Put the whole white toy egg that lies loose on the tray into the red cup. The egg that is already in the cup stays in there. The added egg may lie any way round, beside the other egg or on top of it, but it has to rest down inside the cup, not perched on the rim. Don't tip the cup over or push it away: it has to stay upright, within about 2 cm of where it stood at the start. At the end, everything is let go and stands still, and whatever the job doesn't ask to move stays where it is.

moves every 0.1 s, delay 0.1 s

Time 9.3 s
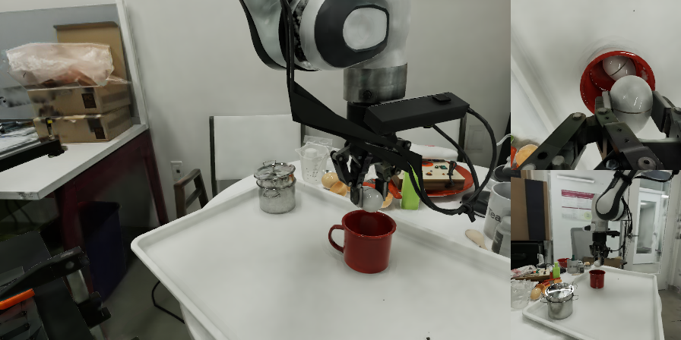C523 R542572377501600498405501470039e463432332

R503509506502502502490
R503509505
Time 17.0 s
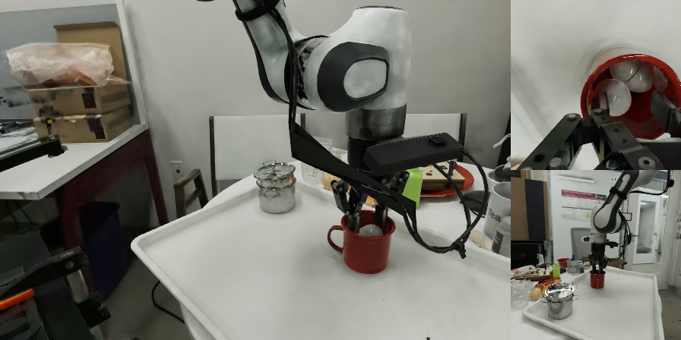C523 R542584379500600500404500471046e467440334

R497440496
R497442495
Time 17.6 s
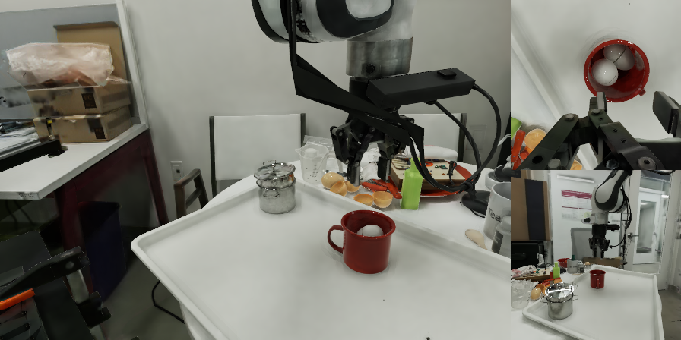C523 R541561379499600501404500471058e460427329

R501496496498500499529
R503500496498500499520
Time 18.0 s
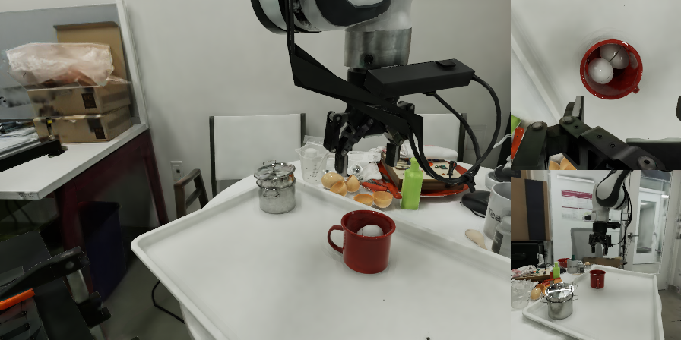C523 R540560378499600501404499471087e459426328

R505501498
R504501498
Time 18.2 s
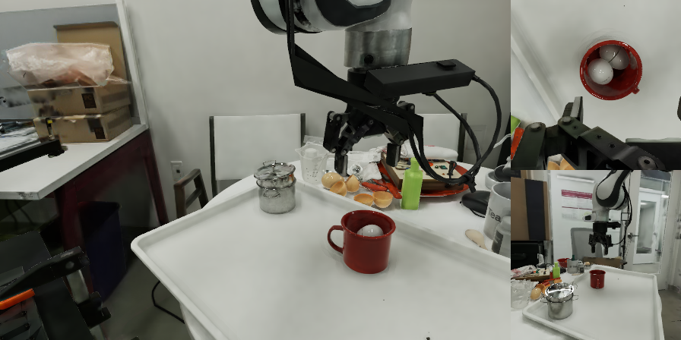C523 R541560378499600500404499471087e459426328

R504501499
R503501500
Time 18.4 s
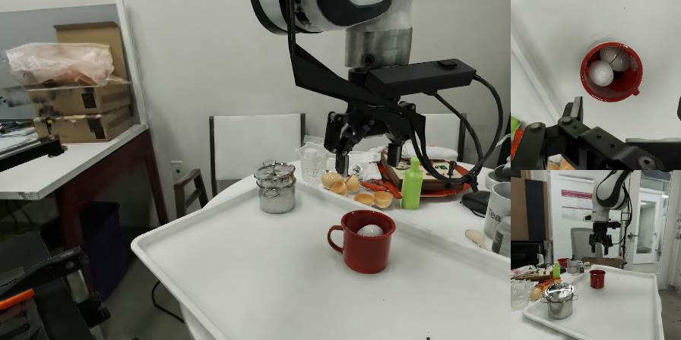C523 R541560377499600500404499471087e459426328

R503501501
R502501501
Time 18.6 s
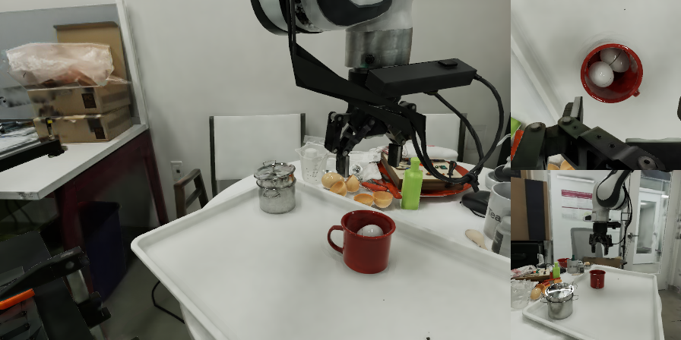C523 R541560377499600500404499471087e459426328

R502501502
R502501502
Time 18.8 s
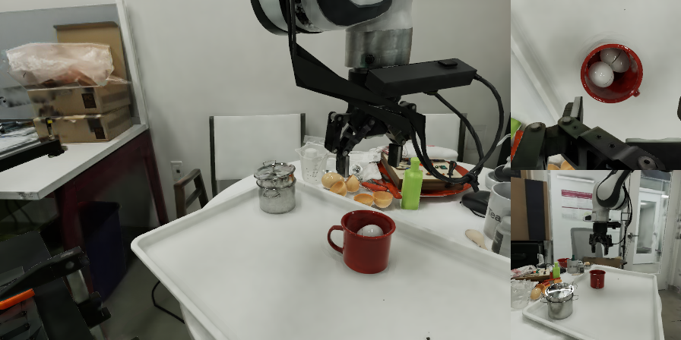C523 R541560377500600500404500471087e459426328

R502501502
R502501502
R502501502
R502501502
R502501501
hold
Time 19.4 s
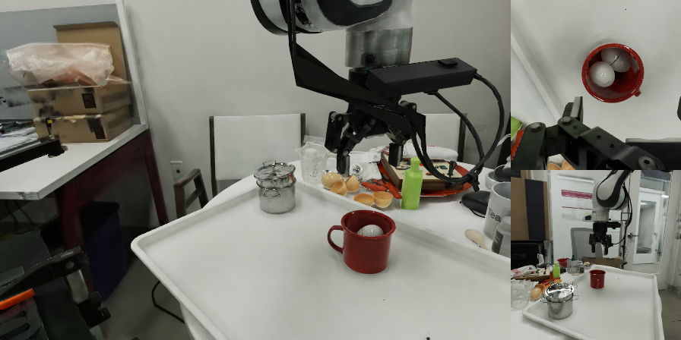C523 R541560377500600500404500471087e459426328

hold
hold
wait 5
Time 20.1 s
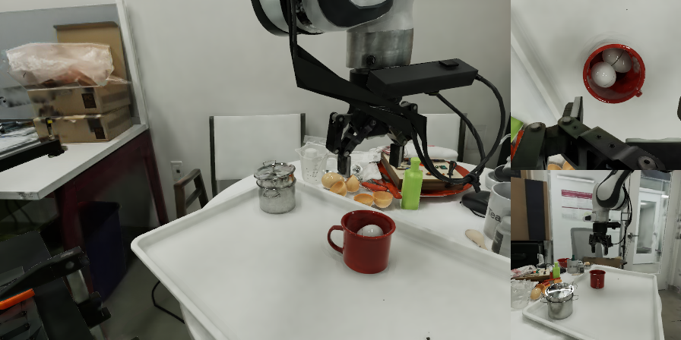C523 R542560378500600500404500471087e459426328

hold
hold
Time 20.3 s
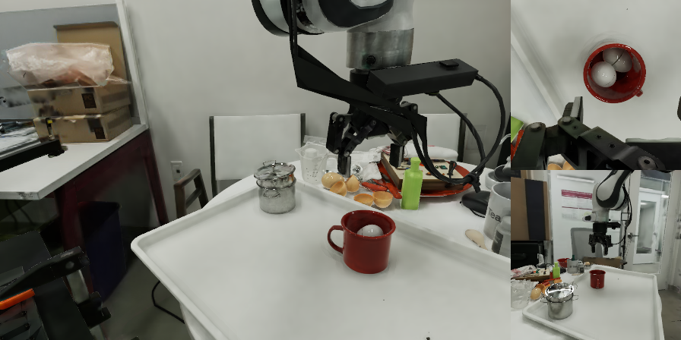C523 R542560378500600500404500471087e460426328

hold
hold
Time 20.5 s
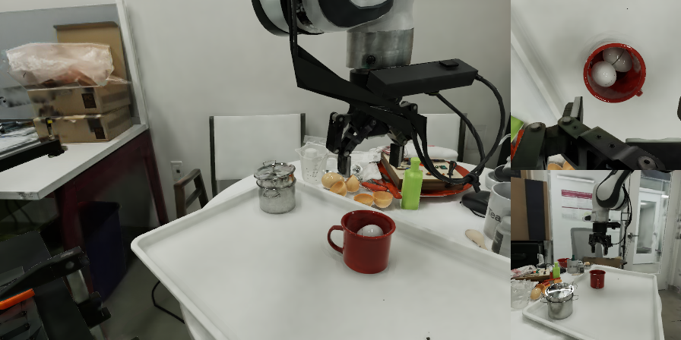C523 R542560378500600500404500471087e460426328

hold
hold
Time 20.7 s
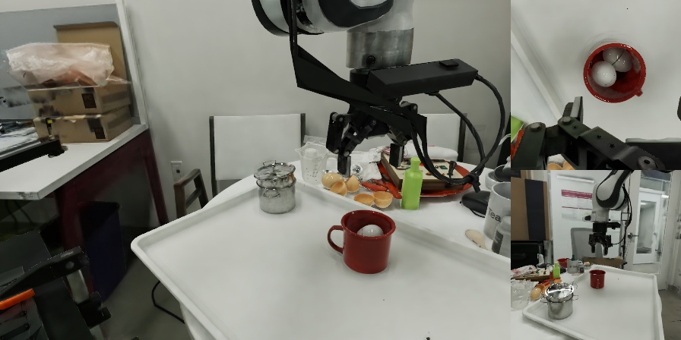C523 R542560378500600500404500471087e460426328

done
